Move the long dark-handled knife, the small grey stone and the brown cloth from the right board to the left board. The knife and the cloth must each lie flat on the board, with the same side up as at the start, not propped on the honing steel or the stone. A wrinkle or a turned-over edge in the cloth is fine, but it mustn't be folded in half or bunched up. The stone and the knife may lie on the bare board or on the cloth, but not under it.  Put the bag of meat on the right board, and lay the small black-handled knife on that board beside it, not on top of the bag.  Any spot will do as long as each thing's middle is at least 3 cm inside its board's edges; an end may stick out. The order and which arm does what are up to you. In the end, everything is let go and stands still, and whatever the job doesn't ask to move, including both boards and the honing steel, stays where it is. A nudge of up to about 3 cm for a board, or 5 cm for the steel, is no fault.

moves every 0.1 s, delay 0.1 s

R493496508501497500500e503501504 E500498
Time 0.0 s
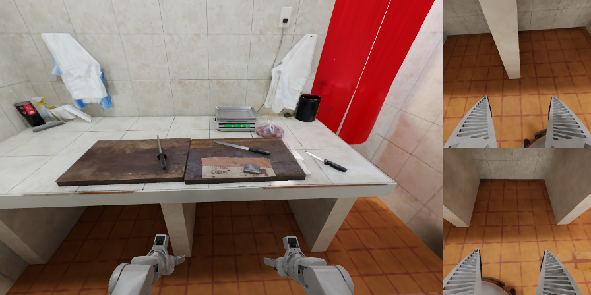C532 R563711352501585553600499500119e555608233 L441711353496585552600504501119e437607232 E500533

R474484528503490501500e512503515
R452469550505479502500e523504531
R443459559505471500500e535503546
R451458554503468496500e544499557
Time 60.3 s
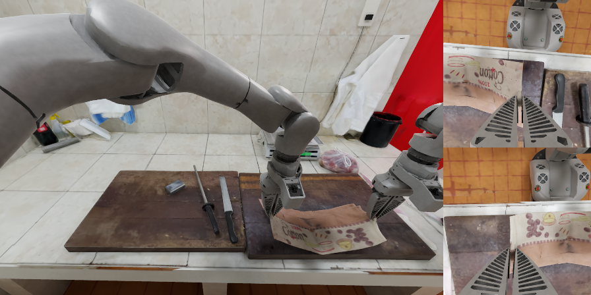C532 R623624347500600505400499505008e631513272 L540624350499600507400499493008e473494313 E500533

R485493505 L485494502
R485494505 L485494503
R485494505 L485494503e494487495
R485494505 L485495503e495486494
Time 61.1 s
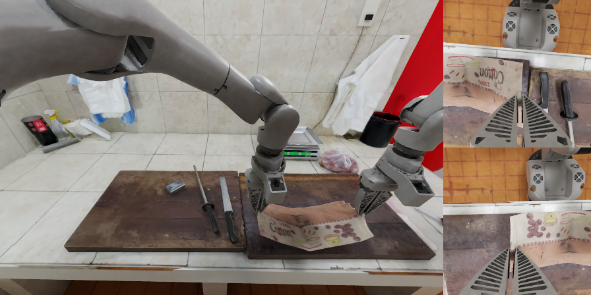C532 R612620347500600504400500505008e630511273 L529620350499600507400499492008e466487311 E500533

R489495506 L490496503
R486494505 L487496503
R484493505 L484495503
R484493505e499502504 L485494503
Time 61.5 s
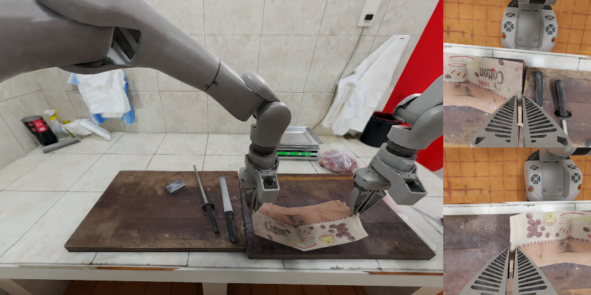C532 R607619348500600505400499505008e630510274 L524619350499600507400499492008e463484311 E500533

R485494505e499504504 L485494503
R483496503 L485495503
R483496503 L484495503
R483494505 L484495503
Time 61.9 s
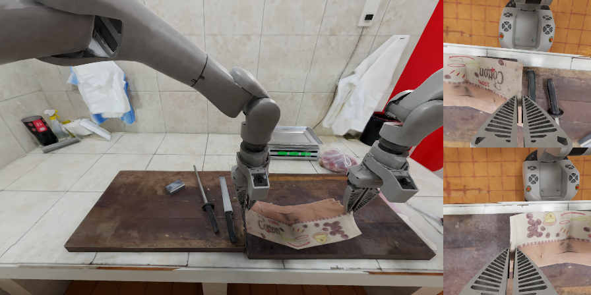C532 R602617348500600505400500505008e629509275 L518617350499600507400499492008e458482310 E500533

R489495505 L490496503
R489495505 L491496503
R486494505e498502505 L487496503
R483493506e498502506 L484495503
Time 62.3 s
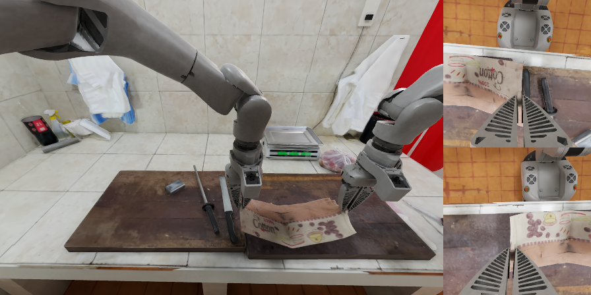C532 R598616348500600505400500505008e629508276 L515616351499600507400499492008e455480310 E500533

R483496503 L485494503e491492495
R483496503 L485494503e492492495
R483494504 L486494503
R483494504 L486495502
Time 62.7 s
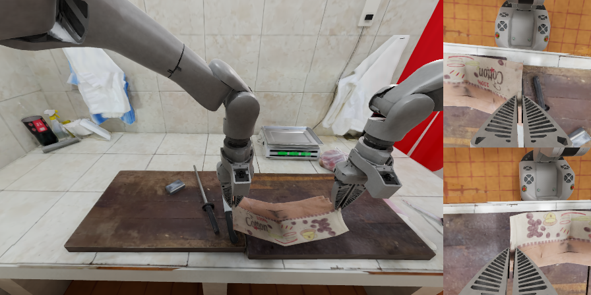C532 R593615349500600505400500505008e628508278 L509615351499600507400499492008e452478308 E500533

R483494504 L485495503
R489496504 L490496502
R489496504 L490496502
R485495504 L487496502
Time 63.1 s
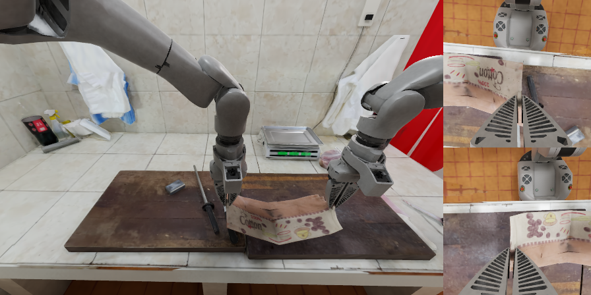C532 R588613349500600505400500505008e627505280 L504613351499600507400499492008e448476307 E500533

R483494504 L485495503
R483495503 L485495503
R483495503 L485495503
R483494504 L485495503
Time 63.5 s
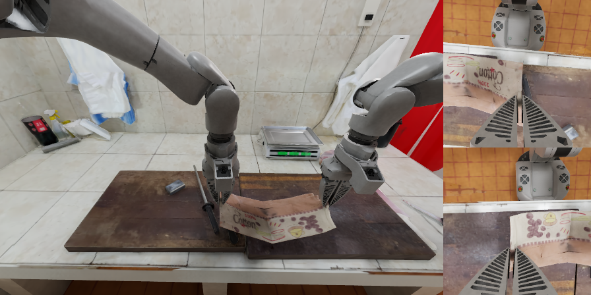C532 R582612349500600505400500505008e625503282 L498612352499600507400499492008e444475306 E500533

R483494504 L485495503
R483495503 L485495502
R488497503 L490496502
R488497503 L490497502
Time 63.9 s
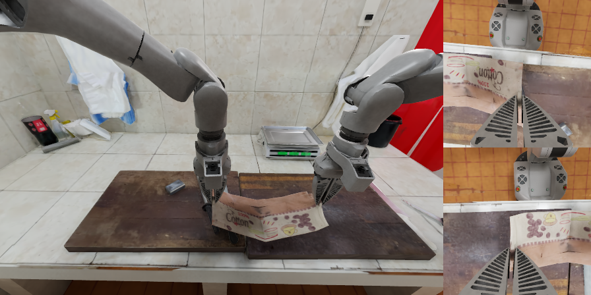C532 R577610350500600505400500505008e623501285 L493610352499600507400499492008e440474304 E500533

R485496503 L487497502
R483496503 L485496502
R483496503 L485496502
R482496503 L485496502
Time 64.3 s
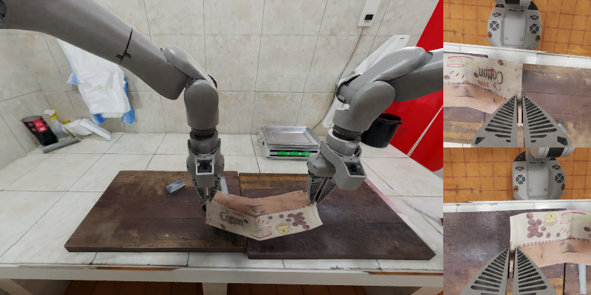C532 R572609350500600505400500505008e621499286 L488610352499600507400499492008e437473303 E500533

R482496502 L485496502
R483496502 L485496503
R483496503 L485497502
R488497502 L490498502
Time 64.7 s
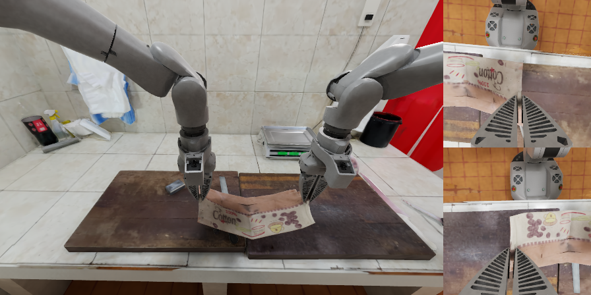C532 R566608350500600505400500505008e619497289 L482608353499600507400499492008e432472302 E500533

R488498502 L490498502
R484498502 L487498502
R482498502 L485498502
R482498502 L485498502
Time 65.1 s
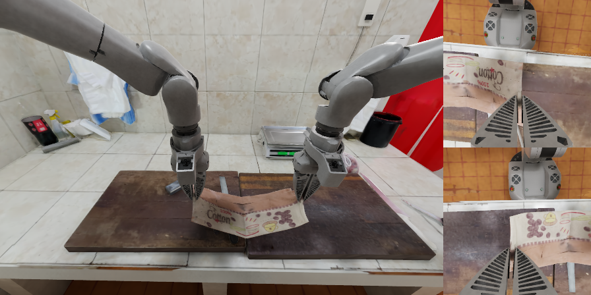C532 R562608351500600505400500505008e617496291 L478608353499600507400499492008e429472300 E500533

R482498502 L485498502
R482498502 L485497502
R482498502 L485497502
R482498502 L484498502
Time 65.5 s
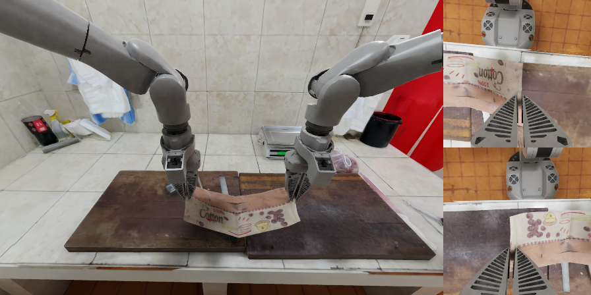C532 R555607351500600505400500505008e613494295 L471607353499600507400499492008e425472299 E500533

R488499501 L490499502
R488499501 L490499501
R484499502 L487499502
R482499502 L485499502
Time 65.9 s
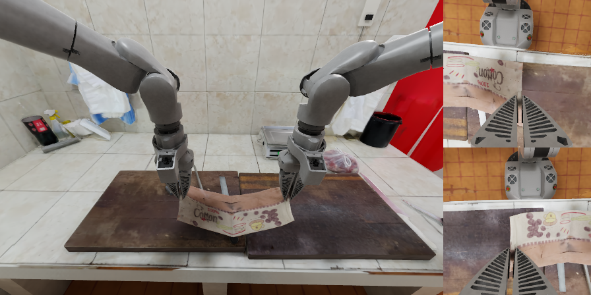C532 R551607351500600505400500505008e611493297 L467607353499600507400499492008e422473297 E500533

R483499502 L485499502
R482499502 L484499503
R482499502 L484499503
R482499502 L484498503
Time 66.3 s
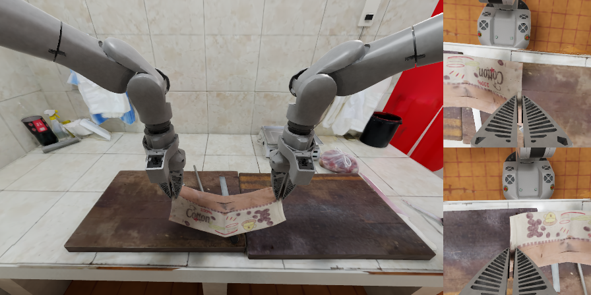C532 R545607351500600505400500505008e607492300 L461607354499600507400499492008e418473296 E500533

R482499502 L485498503
R488499502 L490499503
R488499502 L490499502
R484499502 L486499502
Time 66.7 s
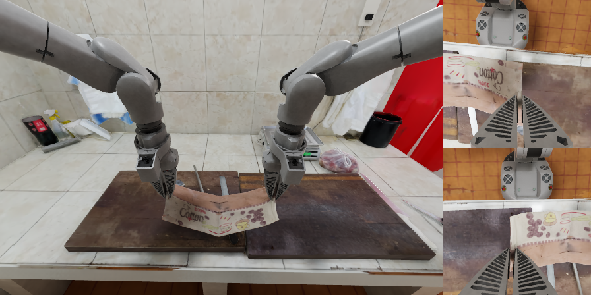C532 R541607352500600505400500505008e603492302 L457607354499600507400499492008e416474294 E500533

R481499502e485495508 L484499503
R482500502e485495508 L484499503
R482499503 L484499503
R482498502 L484499503
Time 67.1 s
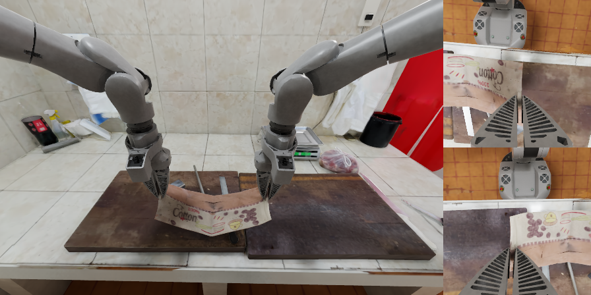C532 R534607352500600505400500505008e599490305 L450607354499600507400499492008e412475293 E500533

R481499502 L484499503
R482500502 L484499502
R487500501 L490499502
R487500501 L490500502
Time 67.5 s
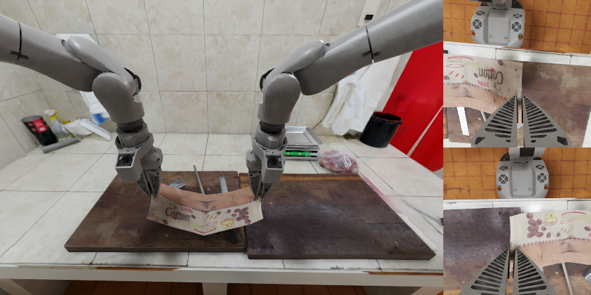C532 R529607352500600505400500505008e595490307 L445607354499600507400499492008e410476291 E500533

R484499501 L486500503
R481499501 L484500502
R481500501 L484500502
R481500501 L484500502
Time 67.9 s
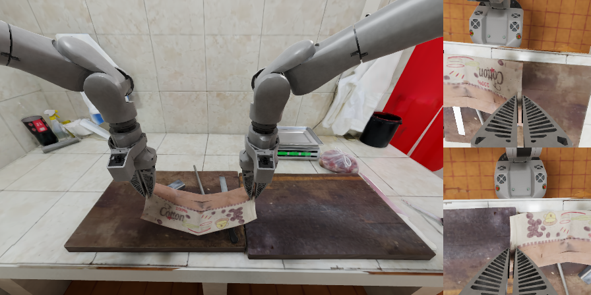C532 R524607353500600505400500505008e591490309 L440607355499600507400499492008e408476290 E500533

R482500501 L484500503
R482500501 L484500503
R481500501 L483500502
R486500500 L489500501e490507496
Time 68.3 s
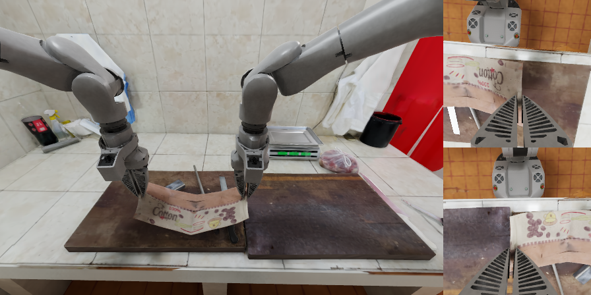C532 R518607353500600505400500505008e586490311 L434608355499600507400499492008e404478288 E500533

R487501500e487498503 L490501502e490508497
R484501500e485498504 L486503501
R483502502 L483503501
R483502502 L484503501
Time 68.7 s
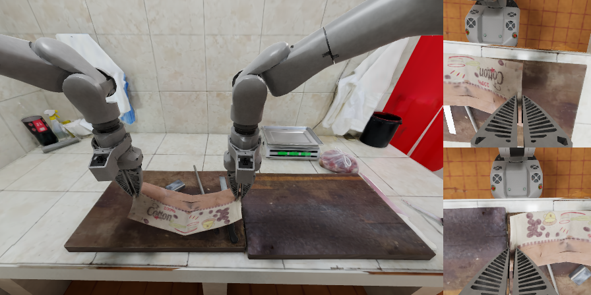C532 R513608354500600505400500505008e582490313 L429608356499600507400499492008e401481287 E500533

R481503500 L484503502
R481503500 L483504501
R481502500 L483504501
R481502499 L484504501
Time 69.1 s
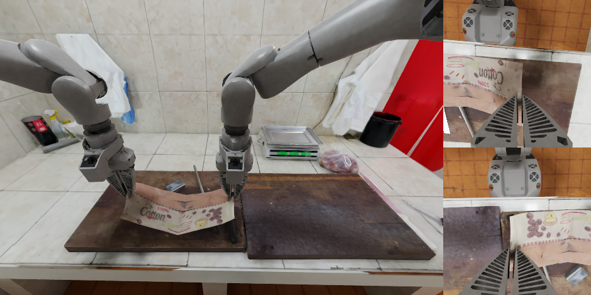C532 R507609354500600506400500505008e577492315 L423609356499600507400500492008e399482286 E500533

R487502499 L489503500
R487503499 L489504500e493509498
R484504500 L487505501
R481504499e483502503 L484507500
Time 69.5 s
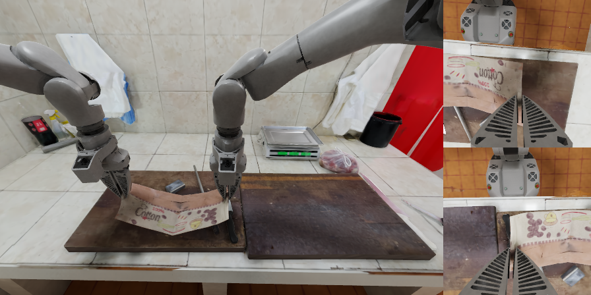C532 R503610354500600506400500505008e573493316 L419610356499600507400500492008e397485285 E500533

R481505499e482502503 L485506501
R483505500 L485506501
R484506500 L485506501
R483506499 L485506501
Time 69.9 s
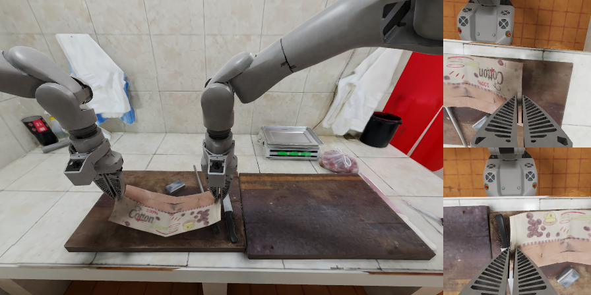C532 R498612355500600506400500505008e568494317 L413613356499600507400499492008e395487285 E500533

R482505499 L485506501
R487503498 L490504501
R487504498 L490504501
R484505499 L487506501
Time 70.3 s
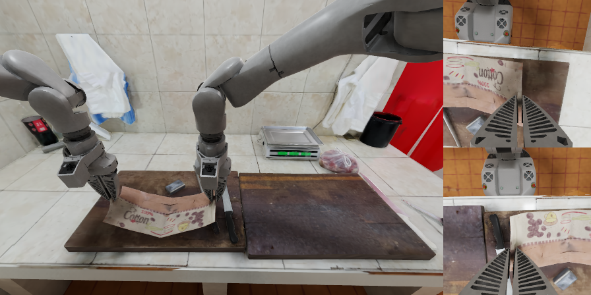C532 R493614355500600506400500505008e564497318 L409614357499600507400500492008e394489285 E500533

R482507498 L485508500
R482507498 L486508500
R482507498 L486507501
R482507498e483506500 L485507501e502501503
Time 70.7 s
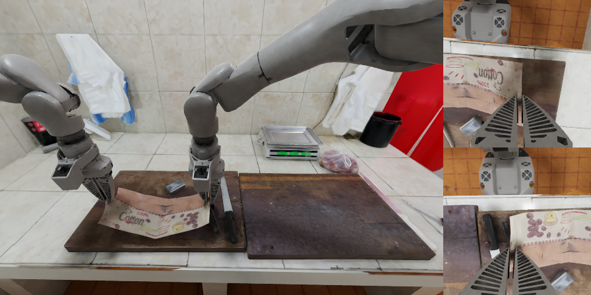C532 R488617355500600506400500505008e559499319 L404617357499600507400500492008e393491285 E500533

R482507498e482505500 L485508500e502500503
R484507499 L484506502
R489505498 L490503502
R490507496 L491505500
